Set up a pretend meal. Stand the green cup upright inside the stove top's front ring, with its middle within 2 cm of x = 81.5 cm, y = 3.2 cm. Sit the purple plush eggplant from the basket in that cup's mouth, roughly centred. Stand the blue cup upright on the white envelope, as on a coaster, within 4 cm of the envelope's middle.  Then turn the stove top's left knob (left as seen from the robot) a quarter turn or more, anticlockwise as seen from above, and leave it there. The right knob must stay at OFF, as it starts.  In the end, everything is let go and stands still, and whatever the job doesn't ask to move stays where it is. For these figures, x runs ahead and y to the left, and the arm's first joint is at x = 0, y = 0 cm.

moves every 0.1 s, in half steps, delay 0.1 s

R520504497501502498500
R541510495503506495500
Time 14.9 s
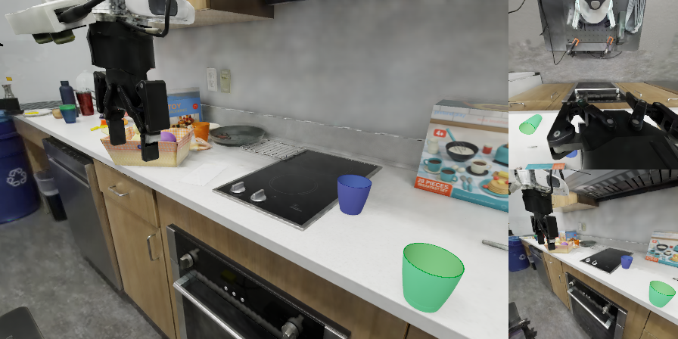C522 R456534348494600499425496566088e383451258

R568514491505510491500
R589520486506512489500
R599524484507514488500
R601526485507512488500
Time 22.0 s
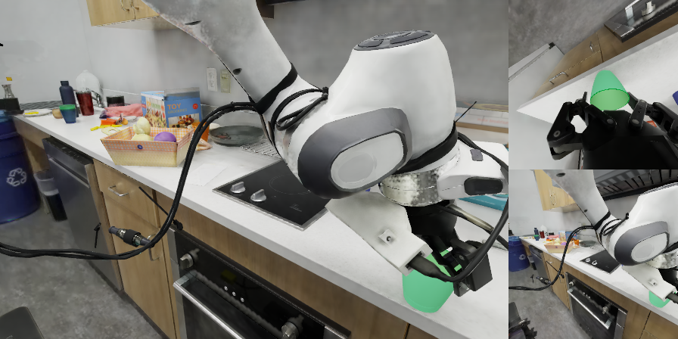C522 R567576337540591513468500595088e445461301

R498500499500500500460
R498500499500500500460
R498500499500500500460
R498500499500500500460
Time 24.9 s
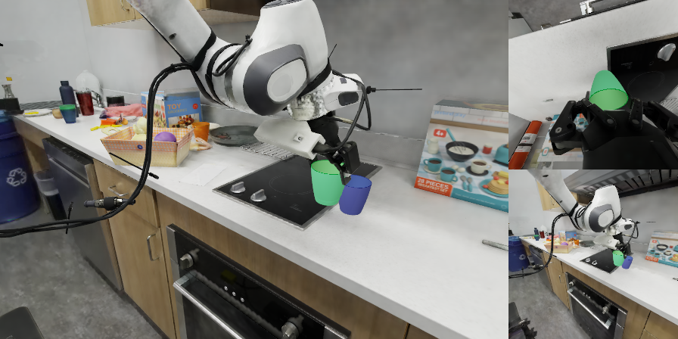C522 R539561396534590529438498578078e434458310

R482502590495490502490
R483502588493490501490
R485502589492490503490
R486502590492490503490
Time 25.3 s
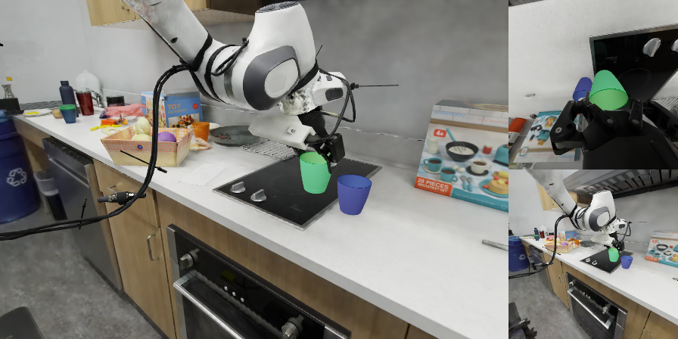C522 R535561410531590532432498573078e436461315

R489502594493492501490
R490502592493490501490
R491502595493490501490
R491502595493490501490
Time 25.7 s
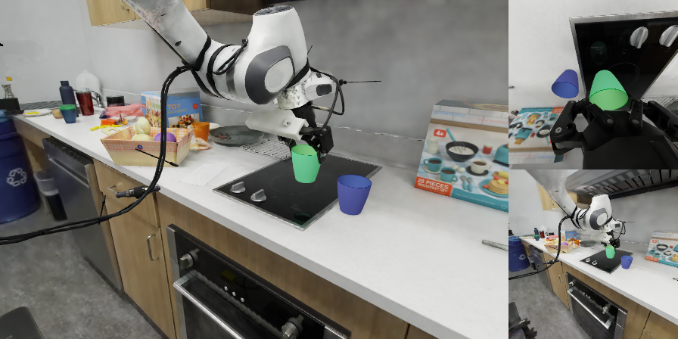C522 R532561424529590534427497568078e438466321

R491502595491490500490
R492508593491490500490
R493514587492490498490
R499514565492492498490
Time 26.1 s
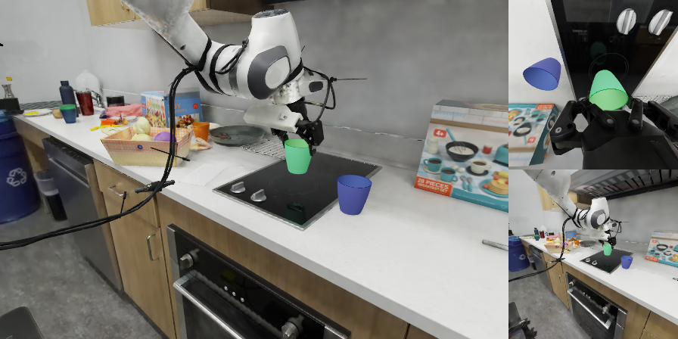C522 R529561438526590536423497564078e440472327

R503528542492496498490
R506536523492498498490
R506540514492498498490
R503538511492498498490
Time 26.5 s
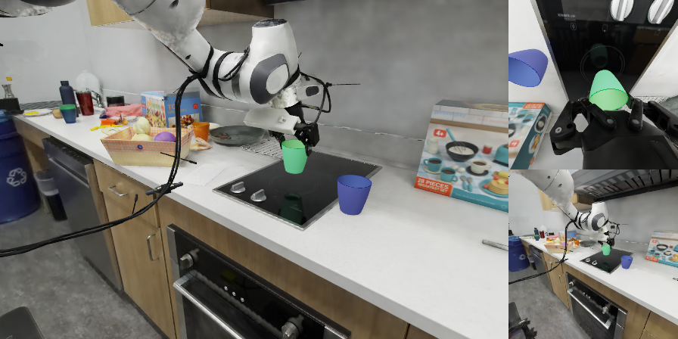C522 R529565444525590536422497562078e442477331

R504524509493498496490
R503518506493498496490
R504516505494500495490
R503516504496500495490
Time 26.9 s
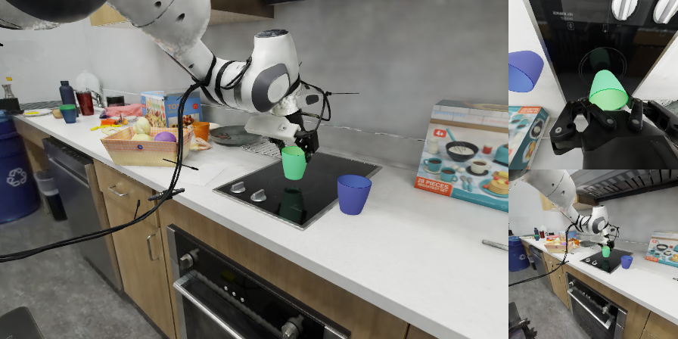C522 R529569444524590535421497562078e443479332

R503518504496500495490
R503520504496500495490
R503518504496500495490
R503512504496500495490
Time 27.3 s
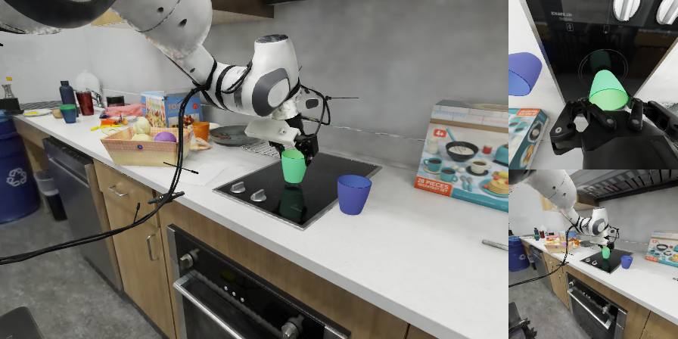C522 R529572444524591535421497562078e444480333

R503504504496500495490
R504500505497500494490
R504498505497500494490
R503498504497500494490
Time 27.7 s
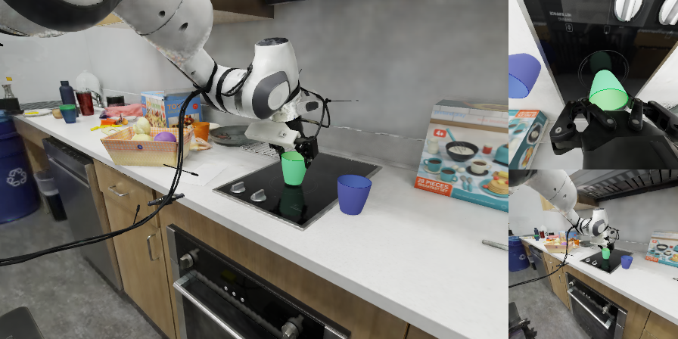C522 R529573444524591534421498561078e444481333

hold
hold
R505502498
R506502497
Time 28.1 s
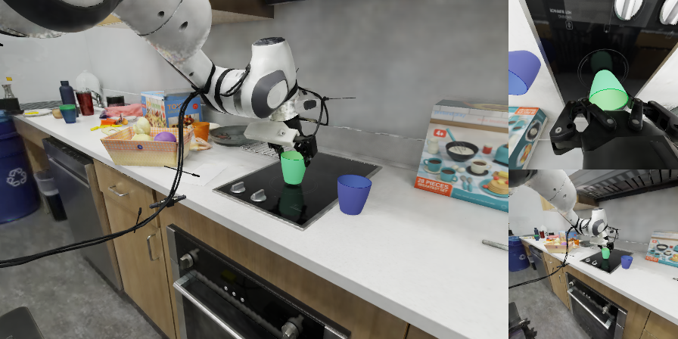C522 R529573445525591534421500561078e443481334

R504500497
hold
hold
hold
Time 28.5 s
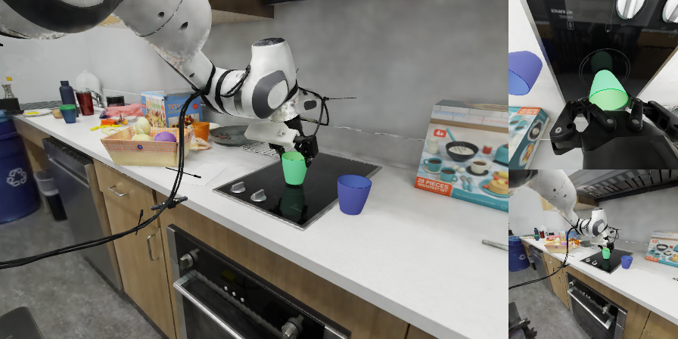C522 R529573445526591533421500562078e443481334

hold
R500504500
R500510500
R500512500
R500512500
R500508500500500500514
R500504500500500500510
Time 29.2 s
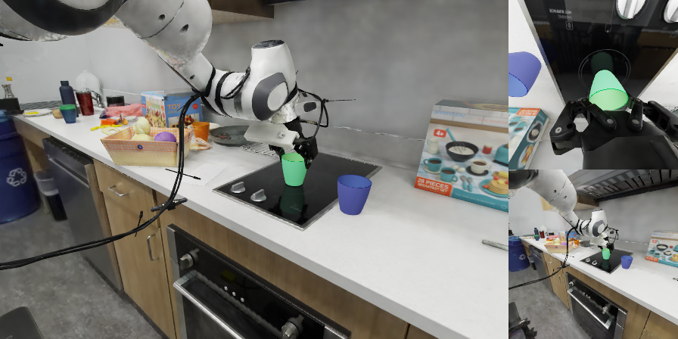C522 R529574445526591533421500562078e443482334

R500502500500500500510
R501502498500500500506
hold
hold
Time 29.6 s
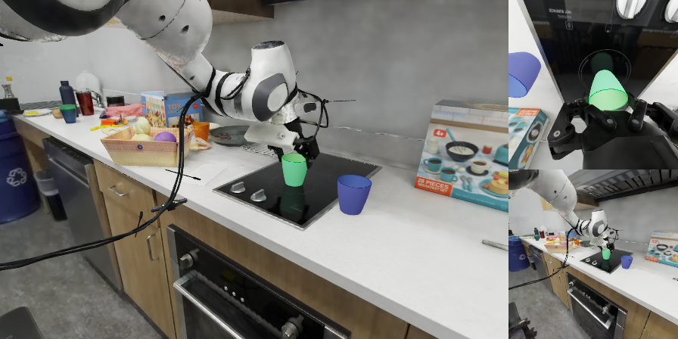C522 R530574445526591533421500562088e443481334

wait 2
R493480492
R486460484
R473436479
R456418472499496502500
R430426479496486503500
R408442486494476503500
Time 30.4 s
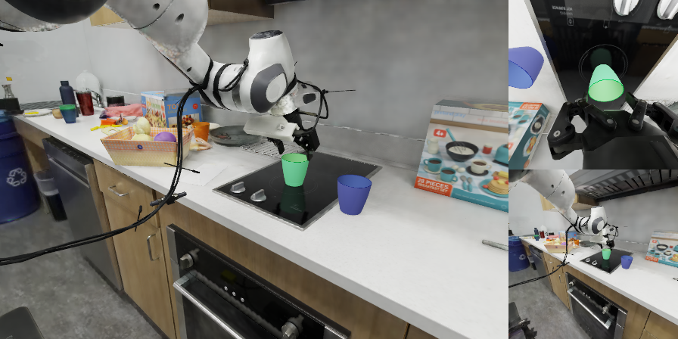C522 R528565446528589536421500561088e441478332

R391462497491470504500
R385478503488466505500
R385484507488464505500
R387484508489462503500
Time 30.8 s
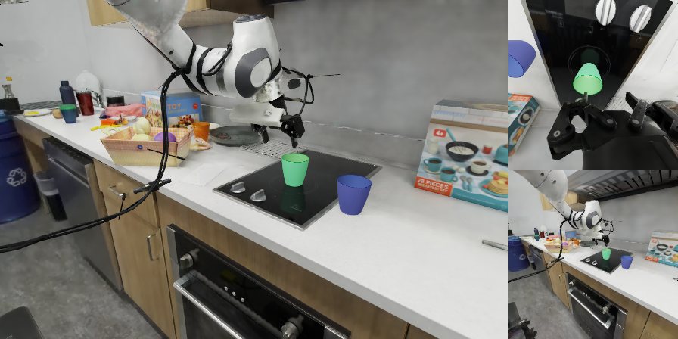C522 R515560450523590538414501550088e437473330

R392482508489462503500
R392482508490462502500
R393480509490462502500
R393480509490462502500
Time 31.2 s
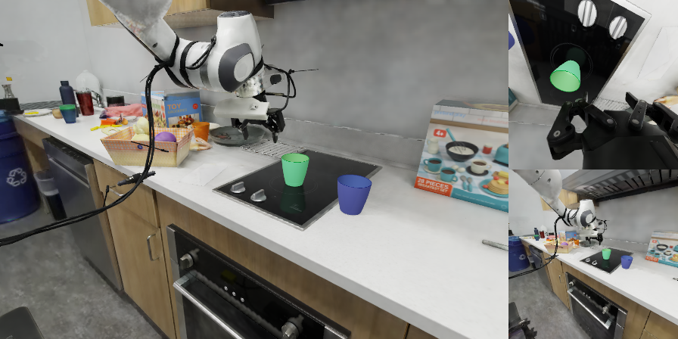C522 R501559456517590539406502535088e435471330

R396480509490462502500
R396480509490462502500
R398478509490462502500
R397478511490462502500
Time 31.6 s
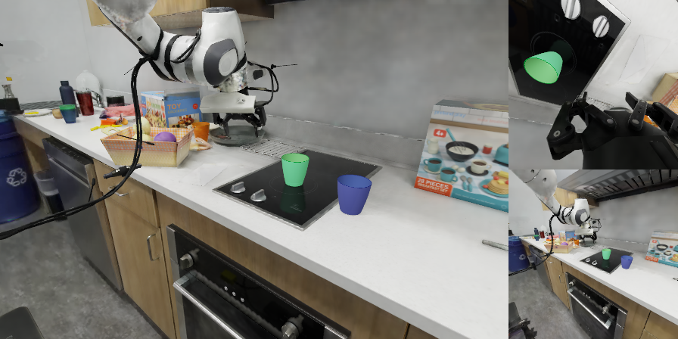C522 R487557461510591540402503520088e432470330

R398476514490462502500
R401476516492462503500
R404474519493462501500
R406474520493462501500
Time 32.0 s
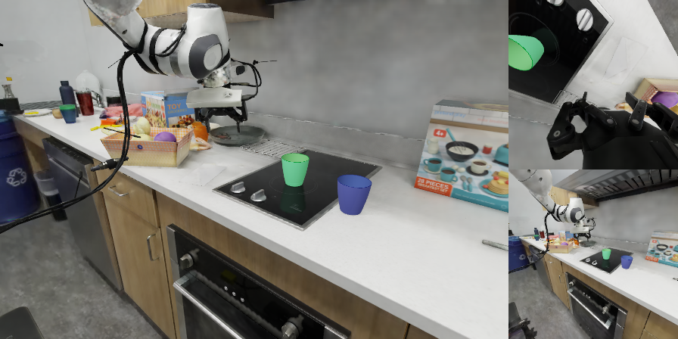C522 R473555465504592539400503504088e430469331

R406474523493462501500
R406476525493462501500
R406478528493462501500
R408482533493462501500
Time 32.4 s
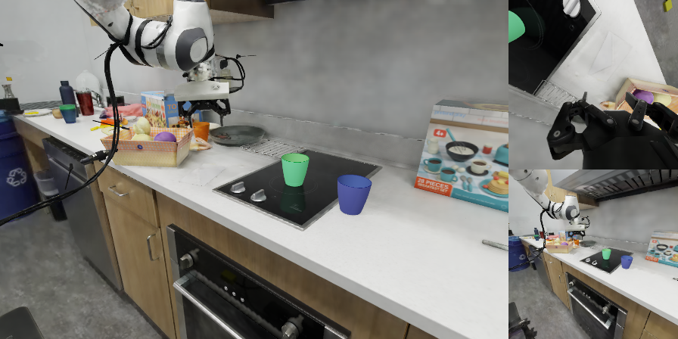C522 R459551470498593538401503488088e428470333

R410482534493462501500
R411484537493462501500
R411482537493460501495
R413482536495462502495
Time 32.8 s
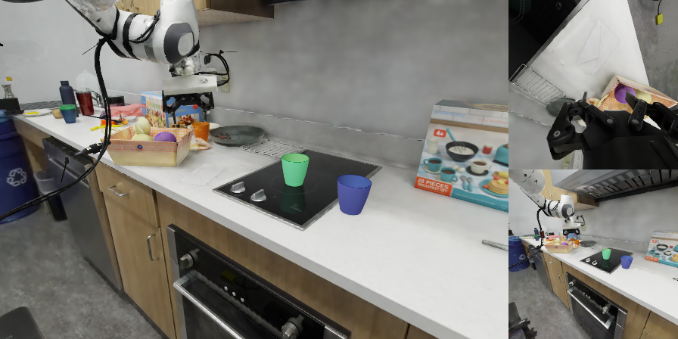C522 R446549475493594535404503472087e426472336

R437486525495470502500
R445486523495472502500
R451488520495474502500
R451486520496476503500
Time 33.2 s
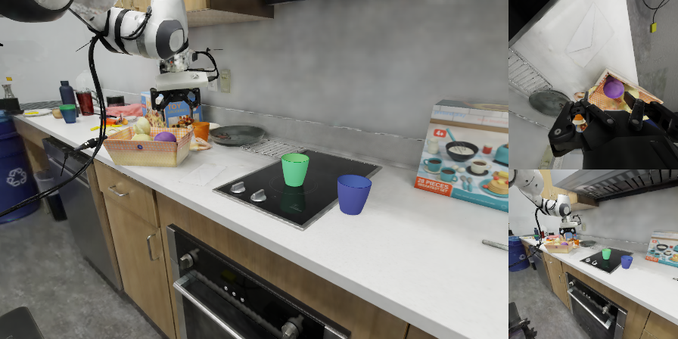C522 R436548479489594532408503461082e424475340

R458486516496478503500
R462488512496480503500
R469488508496482503500
R472488506497484501500
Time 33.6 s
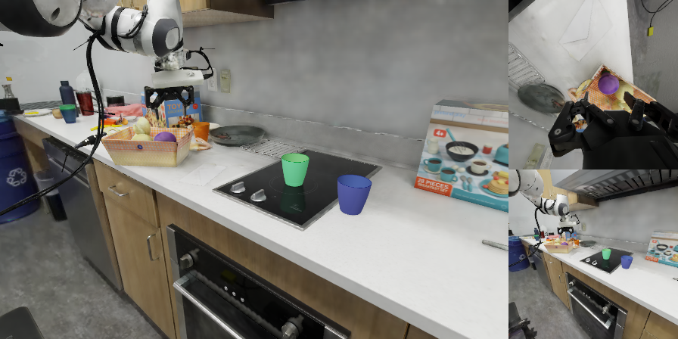C522 R431547482487594531411503455082e423478342

R475488505497484501500
R475490505497484501500
R473490504496484503500
R476490503496484503500
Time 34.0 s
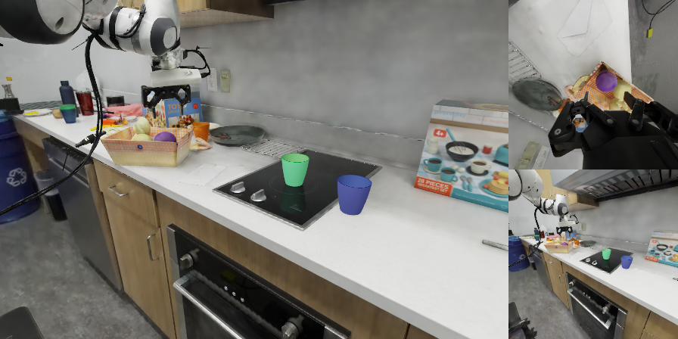C522 R428547483486594531412503452082e422480344

R481490501496488503500
R488490498496490503500
R489490494496490503500
R492492494497490501500
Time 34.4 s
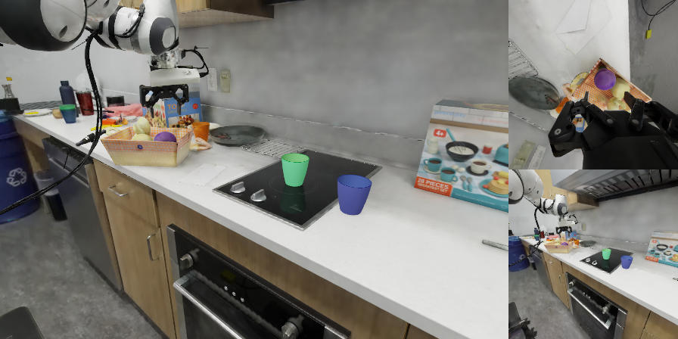C522 R427547484486594530413503450082e422481345

R490492493497490501500
R490492493497492501500
R492492494497494501500
R497494496
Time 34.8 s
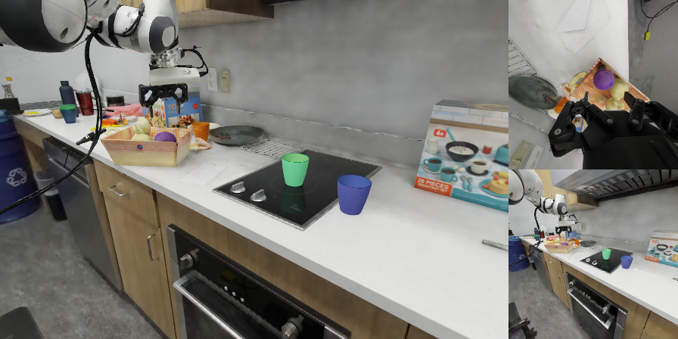C522 R426546484485595529415502448082e422481345

hold
hold
hold
hold
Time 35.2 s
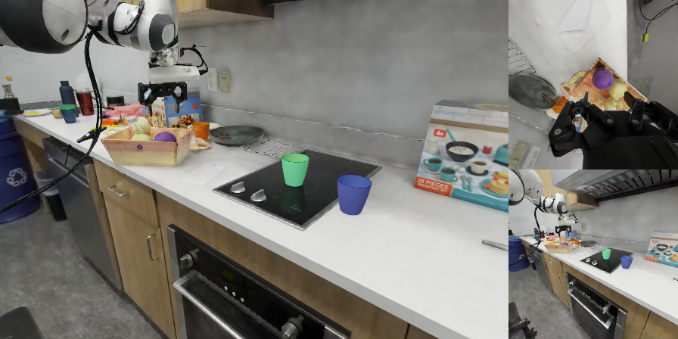C522 R426546483484595528415502447082e422482345

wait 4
R494516508
R487532516498500499500
R482554526496500498500
R476570537495500497500
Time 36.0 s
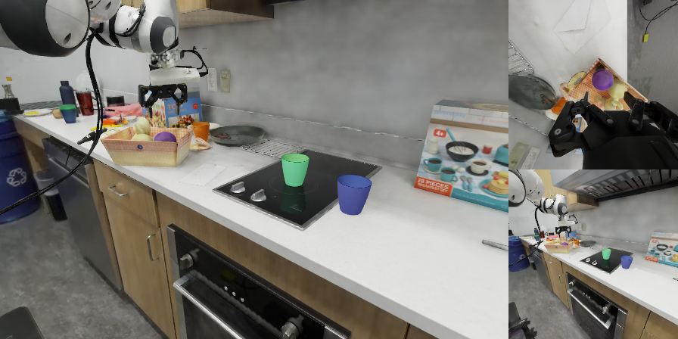C522 R425549484484595527416501446082e422484347

R477580535
R484578530
R493560521499506497500
R501546519501506498500
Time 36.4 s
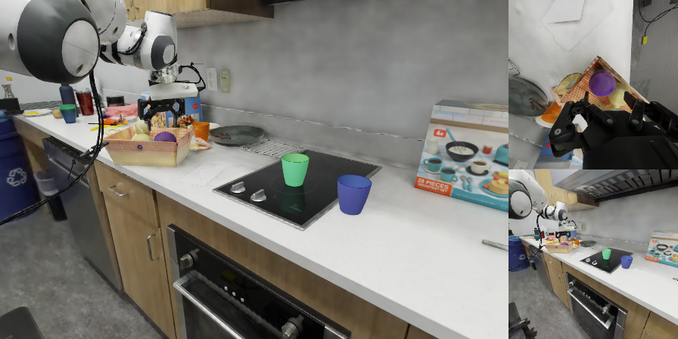C522 R422561486483596524417499445082e421491351

R504534518504508497500
R504524518505506496500
R502524517505506496500
R501522514505506496500
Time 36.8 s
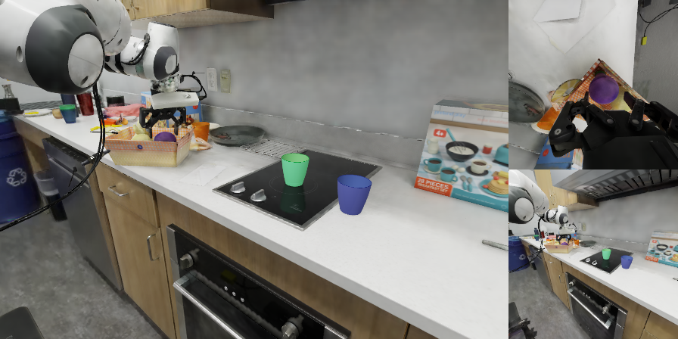C522 R422565487483596523417498445082e422494352

R501522514505506496500
R501518512505506496500
R501518512505506496500
R502520510503506495500
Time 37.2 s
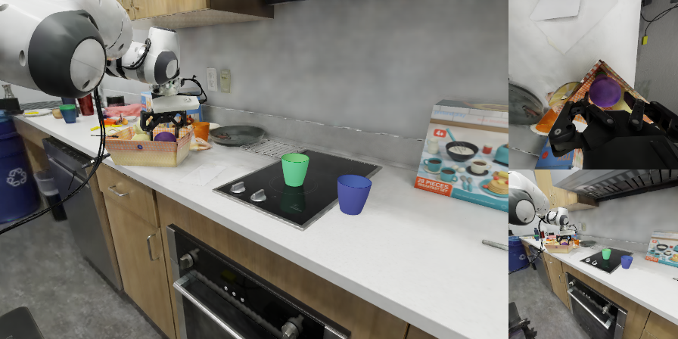C522 R422568488483596523416498445082e422495353

R502522510503506495500
R500522509503506495500
R502516510505506496500
R502510510505506496500
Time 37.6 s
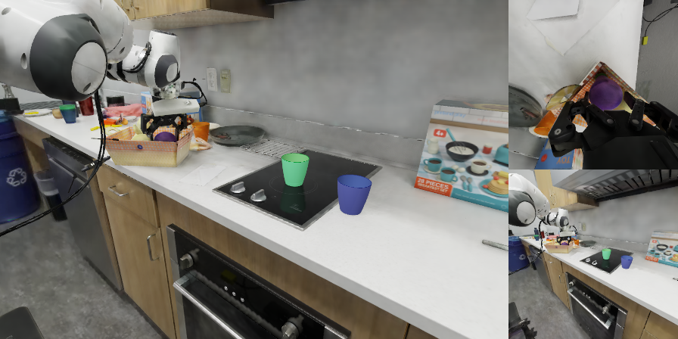C522 R422570488483596523416498445082e422496353

R503506508505506496500
R501504507503504495500
R501504507503504495500
R501504507503504495500
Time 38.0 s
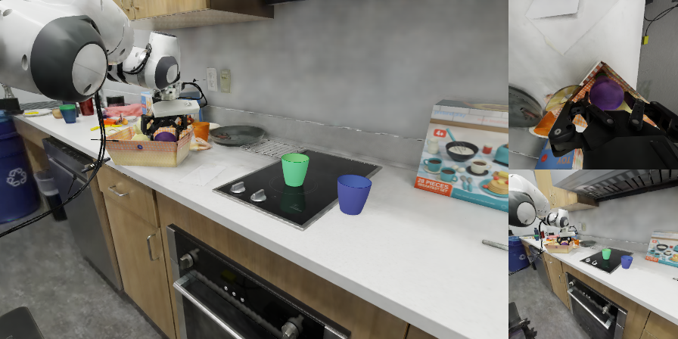C522 R422570488483596524416499445082e421496353

R500504504503504495500
hold
hold
R501498494
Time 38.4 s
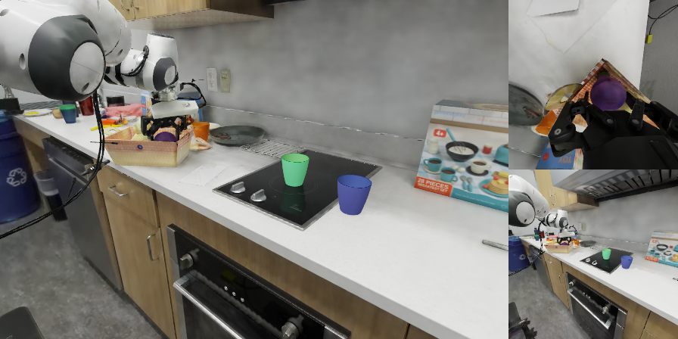C522 R422572489485596525415501447082e421496354

R503496495
R503494495
R500494496
R500496496
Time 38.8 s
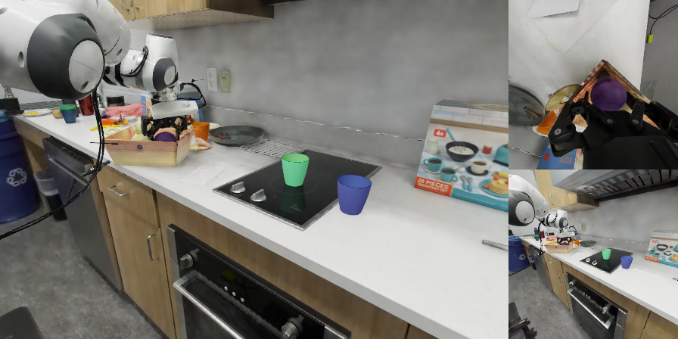C522 R422571489486596525415502447082e420496353

R500500496
R499502497
hold
hold
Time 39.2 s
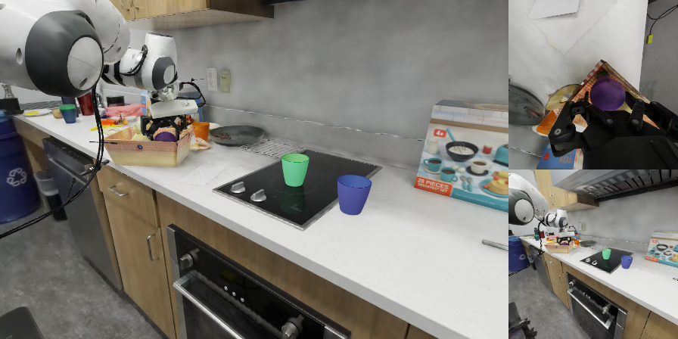C522 R422571489486596525415502447082e420495353

hold
hold
R500500500501500503460
R500498500501500503460
R500498500501500503460
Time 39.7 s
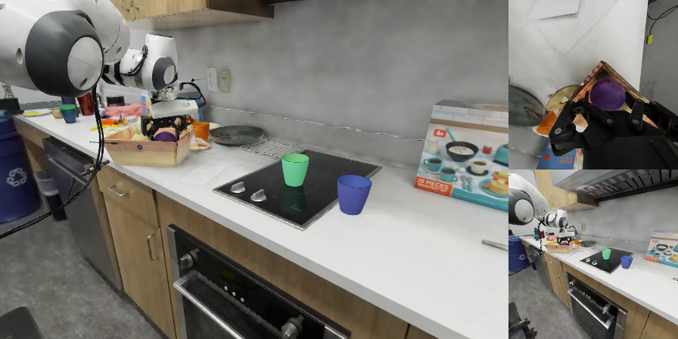C522 R422571489486596525415502447070e421495353

R497498501501500503460
R495500502501500503460
R493500501501500503460
R493500501501500503460
